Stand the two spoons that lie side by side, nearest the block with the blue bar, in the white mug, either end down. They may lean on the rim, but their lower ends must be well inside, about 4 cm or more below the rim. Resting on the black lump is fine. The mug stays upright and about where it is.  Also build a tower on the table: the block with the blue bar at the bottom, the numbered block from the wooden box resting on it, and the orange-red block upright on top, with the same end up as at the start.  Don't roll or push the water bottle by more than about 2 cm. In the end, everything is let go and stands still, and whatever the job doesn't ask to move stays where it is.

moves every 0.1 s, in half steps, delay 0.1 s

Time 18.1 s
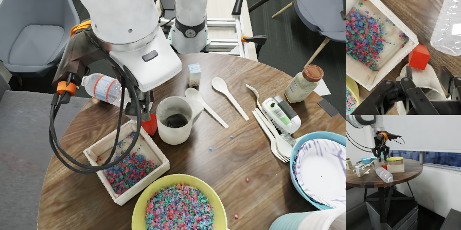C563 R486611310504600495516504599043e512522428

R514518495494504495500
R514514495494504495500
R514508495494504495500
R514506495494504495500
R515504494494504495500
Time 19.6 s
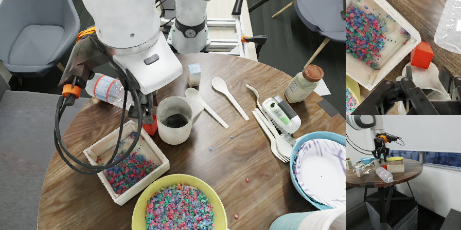C563 R488613310506599492518507598043e512522429

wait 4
R496506498
R498512497
R498518497
R498522497
R496522495
R496522495
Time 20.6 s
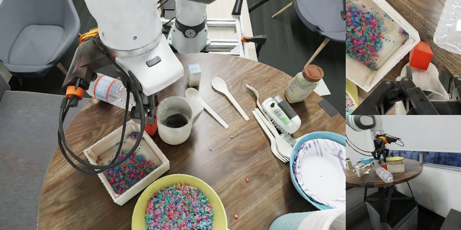C563 R488615310506599492518507598043e512521429

R495524494
R495526494
R495526494
R495522494
R495522494
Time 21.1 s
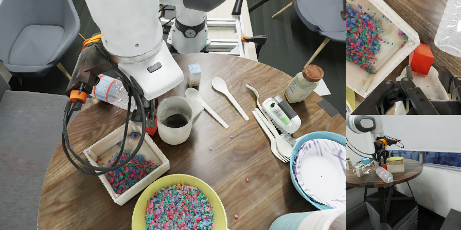C563 R488618310506599492518507598043e512522428

R496522491
R497522492
R496526495
R498530497
R496528498
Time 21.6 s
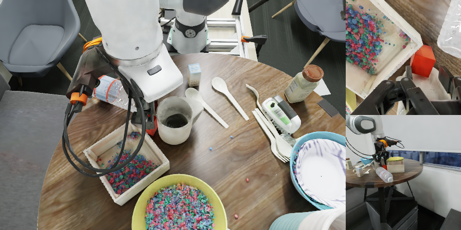C563 R488619309506599490518508598043e512522428

R497528500
R498528501
R498528501
R498528501
R498528501
R498528501
R498528501
R498514501
R498502501
R498494501
R498484501
R498486501
R498486501
R498488504
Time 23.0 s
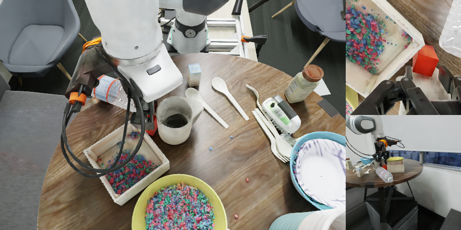C563 R488619309506599490518509598043e512522428

R498490504507500500500
R498492504507500500500
R498492504
R498494501
hold
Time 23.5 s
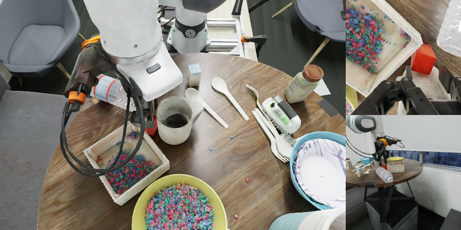C563 R488618309506599491518507598043e512522428

R496502498
R498504497
R498506497
R498504497
hold
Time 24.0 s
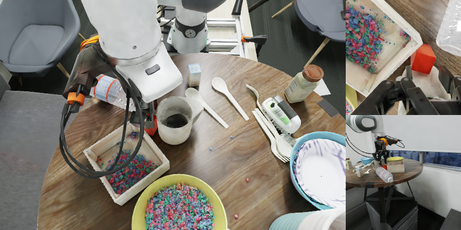C563 R488618309506600493518506598043e512522427

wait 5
R500502503
R500504500
R500510500
R502514499
R502520499
R502524499
R500526500
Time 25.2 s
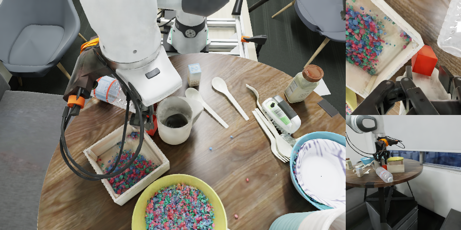C563 R487619309506600494518505598043e512522426

R500526500
R499524498
R499522498
R500518497494500499500
R500514497494500499500
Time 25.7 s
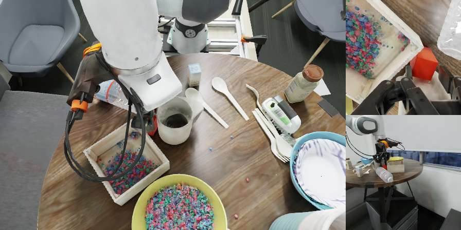C563 R488622310506600495518504598043e512522425

R499510496494500499500
R499508496494500499500
R499508496494500499500
R499508498
R500504500
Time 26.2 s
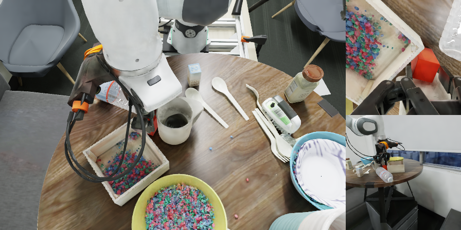C563 R487623309506600494519505598043e512522425

hold
hold
R503496500
R503496500
R504496502
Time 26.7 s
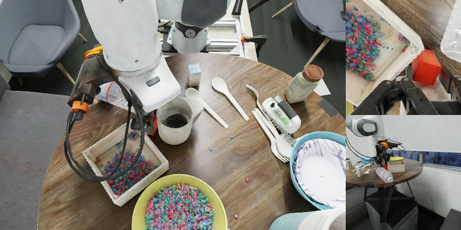C563 R487623309506600493519506598043e512522425

R504496502
R502498503
hold
hold
hold
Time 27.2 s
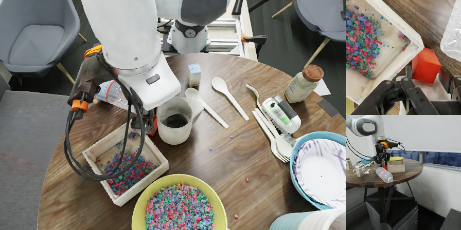C563 R487623309506600492518507598043e512522425

R500500500500500500460
R500500500500500500460
R500500500500500500460
R500500500500500500469
R500500500500500500470
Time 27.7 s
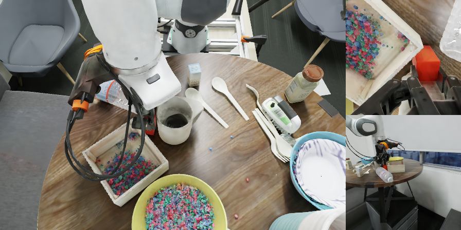C563 R487623309506600492518507598030e512522426

R500500500500500500470
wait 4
R498478501
R498456504
R494420509500516500490
R494392515503528500490
R492382529504544499490
R491384542506552501490
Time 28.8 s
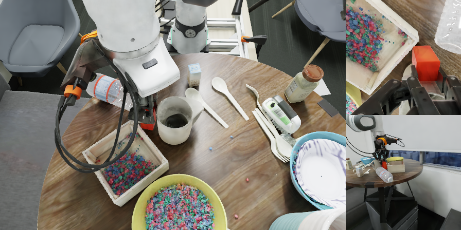C563 R488611310507599490527508596030e512522431

R491410564505556504490
R493434583506556505490
R493462570506542505490
R499484581506542505490
R503500590508546507490
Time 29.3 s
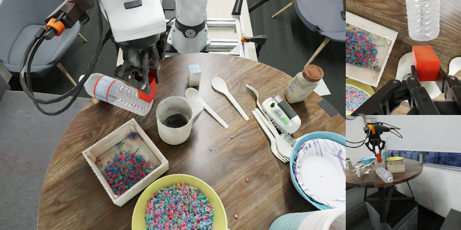C563 R488599319507599488551507585030e514522443

R501506577508538507490
R516508581508542507490
R529508581506546508490
R523506568506538508490
R538506561506542508490
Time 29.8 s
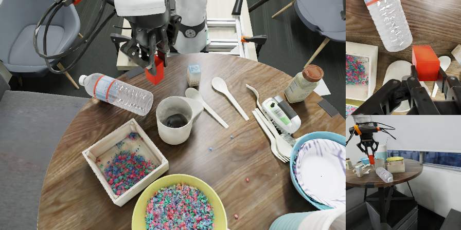C563 R493600331505599489570504571030e517524454

R550506557505546506490
R541504544505540506490
R549504536505540506490
R549504528505540504490
R544504522505536504490
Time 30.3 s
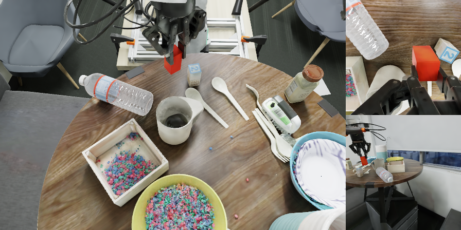C563 R503601338502599489583505555030e521527463

R539504518505528504490
R532502519505524504490
R526500515504520502490
R522500516504518502490
R518498514504516502490
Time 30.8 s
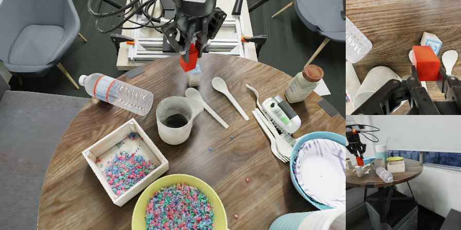C563 R511602340501599489590504544030e523529466

R511498512505514504490
R510502513505512504490
R508504511505510504490
R511506512505508504490
R510506510504508505490
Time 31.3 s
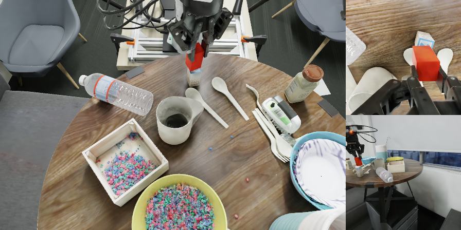C563 R514603341501599490591504541030e524529467

R506504508502508503490
R502500506502508503490
R501498504502508503490
R500498503502508503490
R500498503502508503490
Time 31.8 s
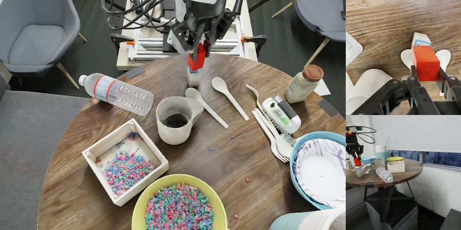C563 R515604341500600490591504540030e524530468

R497498502502506503490
R495498504
R494498502
R494496502
R496496501
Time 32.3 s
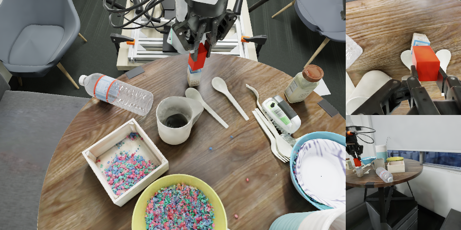C563 R516604342499600491593504538030e525530468

R497496500
R499496498
R499496498
hold
hold
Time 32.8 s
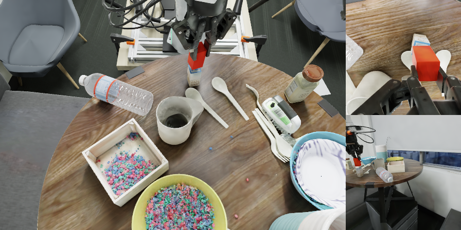C563 R515604342499600491593504537030e525530468

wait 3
R497506500500506500490
R498508501500512497490
R498512501501518494490
R498514501500522493490
R501516502498522491490
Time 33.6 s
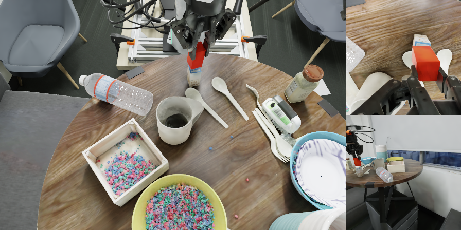C563 R515603342499600491594504533030e525530467

R504518502498522491490
R507520500497518490490
R509522498497514490490
R509524498497510492490
R508526497495506494490
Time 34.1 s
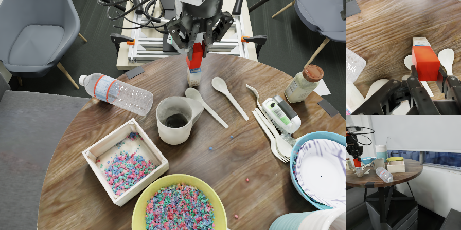C563 R514605343500600492597501522030e526530467

R508522494495504494490
R508518491494504495490
R508514491494504495490
R507512490494504495490
R508510491494504495490
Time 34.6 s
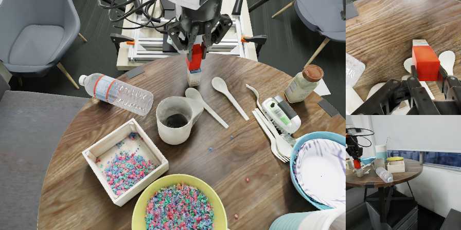C563 R514607343500600493598501521030e526530467

R508510491494502495490
R507510492495502496490
R505506496
hold
hold
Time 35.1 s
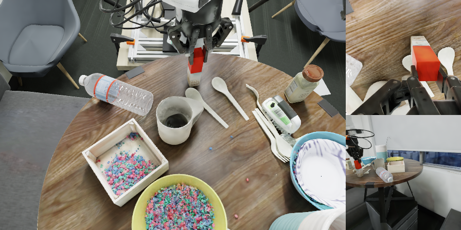C563 R515608342503599490598499520030e526530467

hold
hold
hold
hold
hold
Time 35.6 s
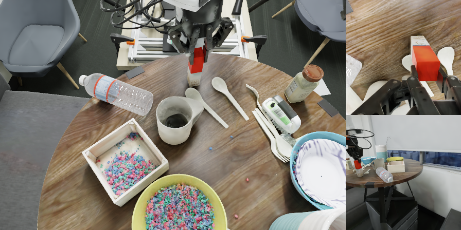C563 R515608342502599490598500520030e527530468

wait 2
R498500501500500500524
R498500501500500500524
R500500500500500500524
R500500500500500500517
R498476497503498500508
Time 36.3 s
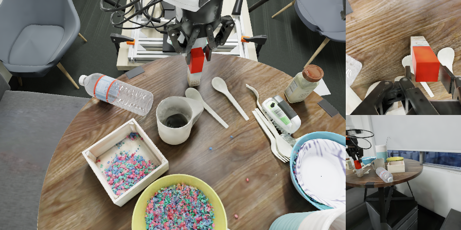C563 R515608342502599490598500520050e527530468

R498452494
R506426475512486506477
R513410458524476512477
R525432434534468515480
R531464412539464518489
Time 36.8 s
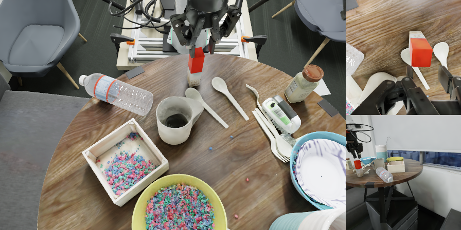C563 R517599340500600492597502525037e526529464

R526492415536470515500
R526520415538470514500
R527532417538468514500
R523528430532472513500
R525536434534470515500
